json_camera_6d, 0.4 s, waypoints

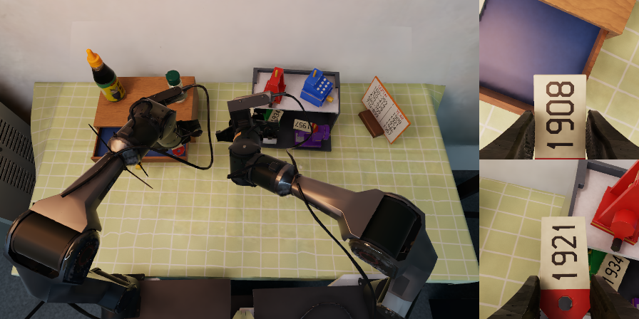R 22 -99 780, 6 -46 89, 97 -17 -15, 29. L -159 -44 787, -3 14 99, 92 -38 8, 29. Camera 861, -1 -40 -91
{"right": {"position": [0.022, -0.099, 0.780], "rotation": [-0.220, -0.872, -0.437, 0.974, -0.169, -0.154], "gripper": 0.029}, "left": {"position": [-0.159, -0.044, 0.787], "rotation": [-0.387, -0.914, 0.121, 0.922, -0.379, 0.083], "gripper": 0.029}}

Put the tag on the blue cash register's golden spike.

{"right": {"position": [0.077, -0.118, 0.735], "rotation": [0.007, -0.924, -0.382, 0.983, 0.076, -0.165], "gripper": 0.000}, "left": {"position": [-0.107, -0.051, 0.776], "rotation": [-0.496, -0.867, 0.054, 0.868, -0.491, 0.078], "gripper": 0.000}}
